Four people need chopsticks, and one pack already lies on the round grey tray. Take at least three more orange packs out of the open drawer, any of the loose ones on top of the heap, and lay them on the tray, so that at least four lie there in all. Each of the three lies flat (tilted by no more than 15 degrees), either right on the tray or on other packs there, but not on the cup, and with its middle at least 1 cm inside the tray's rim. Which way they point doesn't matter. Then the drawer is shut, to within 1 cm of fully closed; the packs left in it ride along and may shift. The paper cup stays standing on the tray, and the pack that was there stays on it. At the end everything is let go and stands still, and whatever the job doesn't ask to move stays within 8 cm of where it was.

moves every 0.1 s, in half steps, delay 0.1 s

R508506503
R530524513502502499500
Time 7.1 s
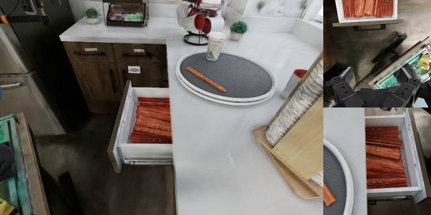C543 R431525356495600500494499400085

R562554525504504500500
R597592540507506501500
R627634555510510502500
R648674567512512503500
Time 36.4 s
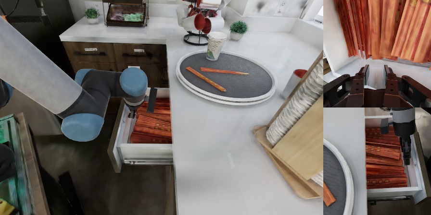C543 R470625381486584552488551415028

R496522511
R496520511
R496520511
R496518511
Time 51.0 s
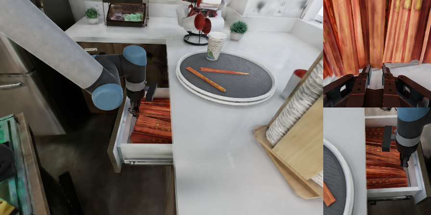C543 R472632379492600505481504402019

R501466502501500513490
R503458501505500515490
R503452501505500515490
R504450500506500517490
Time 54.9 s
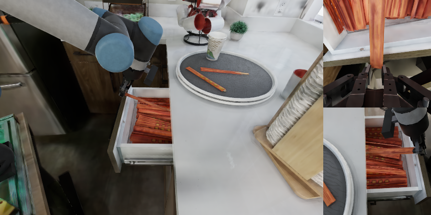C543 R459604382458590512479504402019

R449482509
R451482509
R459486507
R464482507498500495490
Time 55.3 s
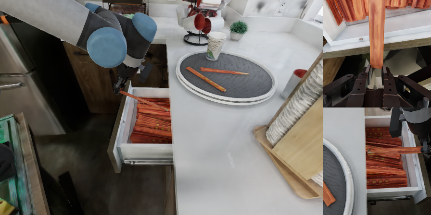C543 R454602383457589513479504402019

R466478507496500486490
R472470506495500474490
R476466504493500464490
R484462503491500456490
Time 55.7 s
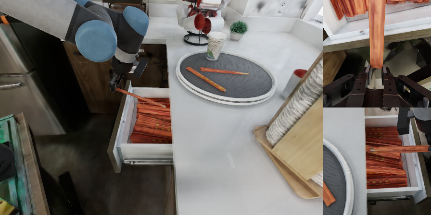C543 R451599383462592512479504402019

R489460500491500449490
R494458501489500446490
R496458500488500444490
R496468500492500458490
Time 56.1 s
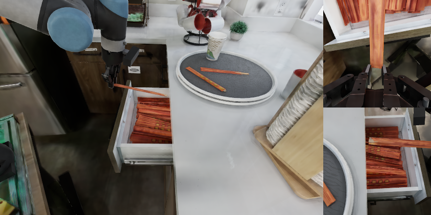C543 R450594384481598508480504402019

R496478500493500470490
R496488500497500484490
R494496501499500492490
R494500501
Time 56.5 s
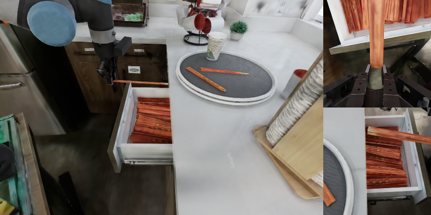C543 R450590384495600505481504402019

R494502501
R494504501
R496504500
hold
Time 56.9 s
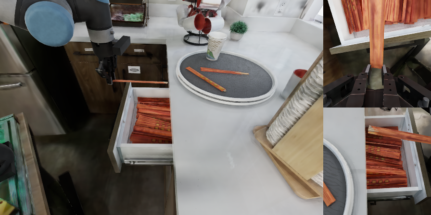C543 R450590384497600505481504402019

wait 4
R507498501
R521492508
R545484517
R575474530503500503490
R604466541
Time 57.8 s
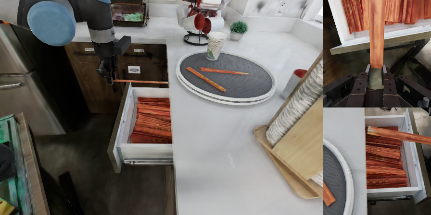C543 R451590384496600505481504402019

R635460551506502504490
R660456560509502505490
R685454566511502504490
R704454569511502506490
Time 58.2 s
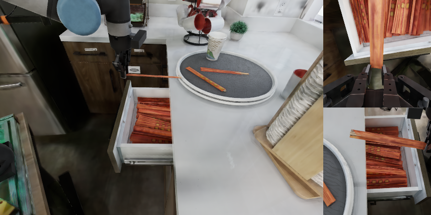C543 R466586390495600507480506402019

R717458569513502505490
R727464567513502505490
R732472563513502505490
R732480558513502505490
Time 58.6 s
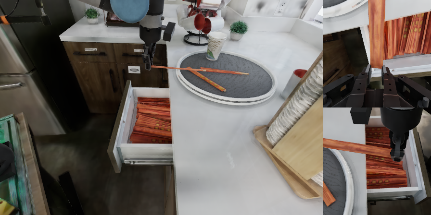C543 R490581399493599512480510403019

R727490552513502505490
R719500544513502505490
R709508536515502504490
R694516527515502504490
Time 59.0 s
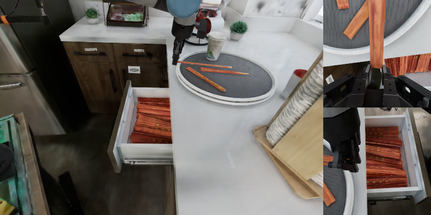C543 R517579406491598517479515404019

R677522519513504505490
R658528515512504503490
R637530509511502504490
R618530504510502502490
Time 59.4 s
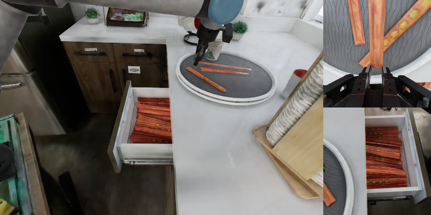C543 R539581409489597523477520405019

R597528501510502502490
R576526499507502501490
R554520498
R536514497
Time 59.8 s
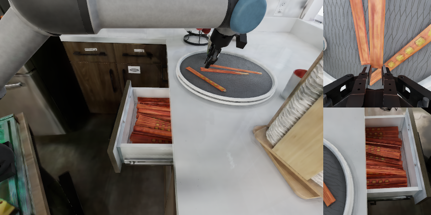C543 R551584409488596527476523406019

R521508497
R512506497
R507504497
R505502498
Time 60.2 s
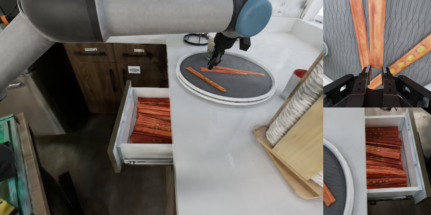C543 R554585409488595527476524406019

R505502498
R504502498
hold
hold
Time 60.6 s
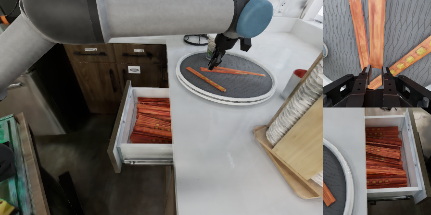C543 R555585409488595528476524406019

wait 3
R498510501
R498522501
R498528501
R498530501
R498530501
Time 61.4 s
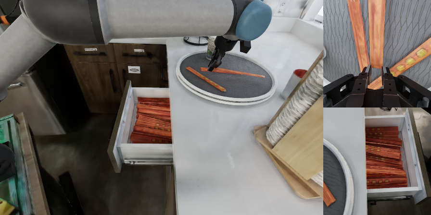C543 R555587409488595528476524406019

R497528499
R497522499
R497518499
R497512499500500500514
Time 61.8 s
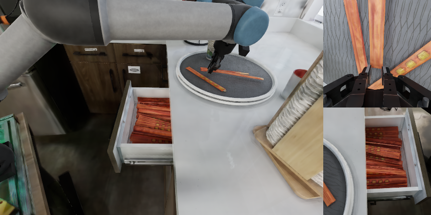C543 R555590409489595528476524406019

R498508501500500500512
R499504498500500500512
R499498498500500500512
R500486496500500500510
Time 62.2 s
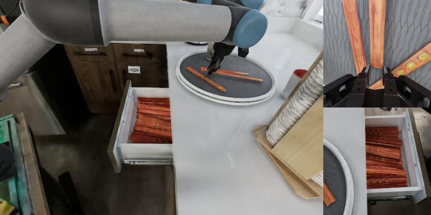C543 R555591409489595528476524406026

R501474493
R501474493
R501464493
R500458491
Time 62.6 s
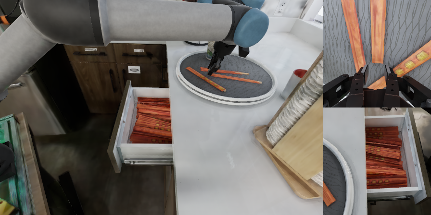C543 R555590408488595528476524406031

R496452491
R492448493
R490446491
R488444492
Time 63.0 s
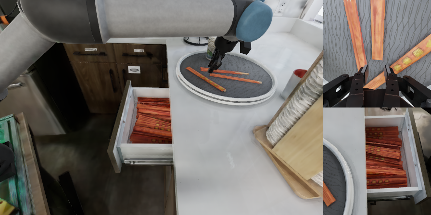C543 R554587407488595528476524406031

R486444493
R483444492
R487456495
R491468495
